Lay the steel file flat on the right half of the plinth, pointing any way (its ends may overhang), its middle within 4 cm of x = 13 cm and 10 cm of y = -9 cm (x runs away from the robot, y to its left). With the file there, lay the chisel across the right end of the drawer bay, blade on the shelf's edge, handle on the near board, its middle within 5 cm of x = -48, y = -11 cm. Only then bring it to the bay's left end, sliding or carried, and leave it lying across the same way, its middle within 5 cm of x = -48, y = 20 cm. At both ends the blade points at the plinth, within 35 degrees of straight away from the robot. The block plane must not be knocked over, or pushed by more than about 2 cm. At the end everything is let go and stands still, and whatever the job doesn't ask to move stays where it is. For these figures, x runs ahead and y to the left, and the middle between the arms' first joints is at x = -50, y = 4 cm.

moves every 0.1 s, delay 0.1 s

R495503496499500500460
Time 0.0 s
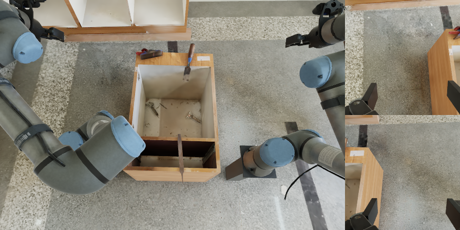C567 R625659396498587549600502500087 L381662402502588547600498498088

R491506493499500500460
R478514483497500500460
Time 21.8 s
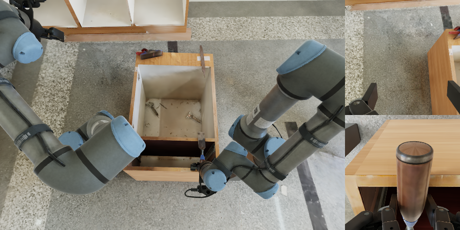C567 R541763298501594534400500503051 L381662402502588547600498498088

hold
hold
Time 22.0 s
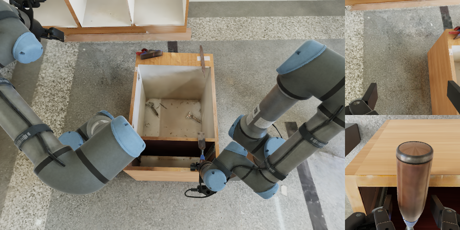C567 R541763298501594534400500503052 L381662402502588547600498498088

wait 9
R500500500500500500460
R500499500500500500460
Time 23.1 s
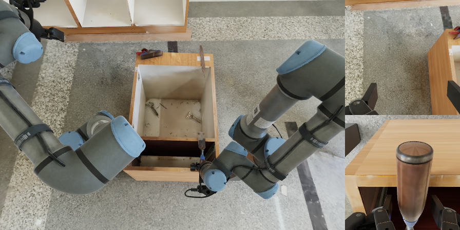C567 R541763298501594534400500503052 L381662402502588547600498498088

R500499500500500500460
R500499500500500500464
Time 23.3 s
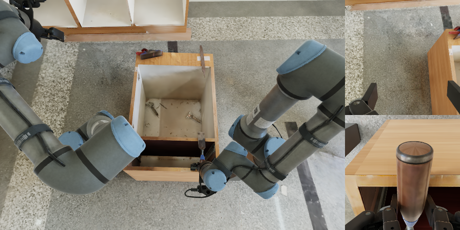C567 R541762298501594534400500503035 L381662402502588547600498498088

R499493500500500500466
R499487499500500500466
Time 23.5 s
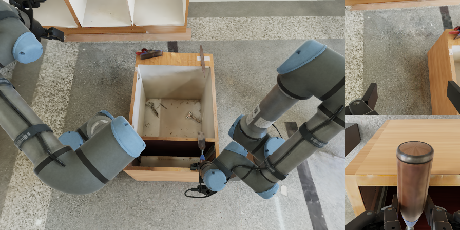C567 R541762298501594534400500503035 L381662402502588547600498498088

R484479500500500500466
R470475500
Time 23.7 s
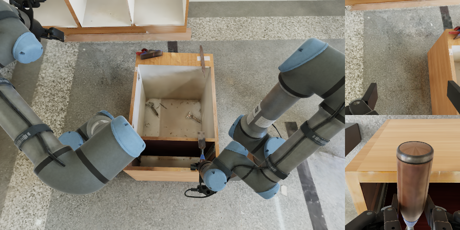C567 R540759298501594534400500503035 L381662402502588547600498498088

R449481501
R439491501
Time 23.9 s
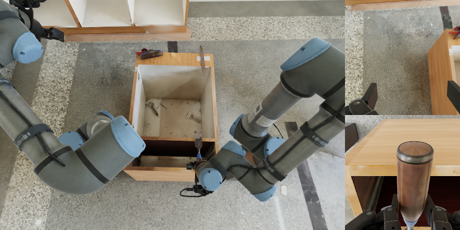C567 R531754298501594534400500503035 L381662402502588547600498498088

R432499502
R431500502
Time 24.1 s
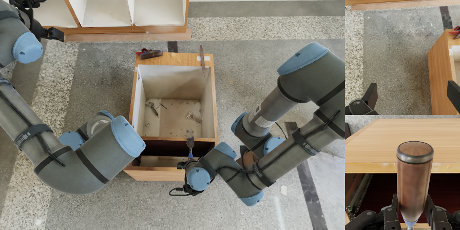C567 R518754298501594534400500503035 L381662402502588547600498498088

R431500502
R431501502
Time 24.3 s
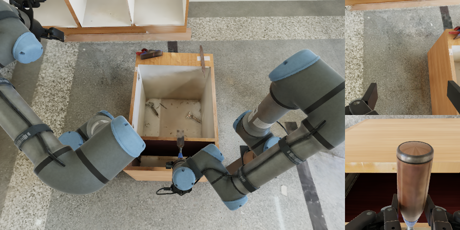C567 R506754299501594534400500503035 L381662402502588547600498498088

R431500501
R431501501
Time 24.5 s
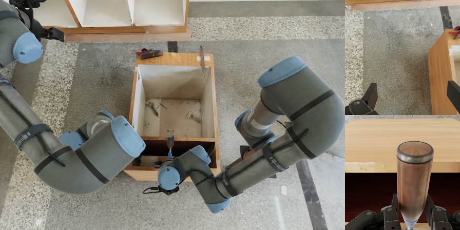C567 R493754299501594534400500503035 L381662402502588547600498498088

R433502502
R434504502
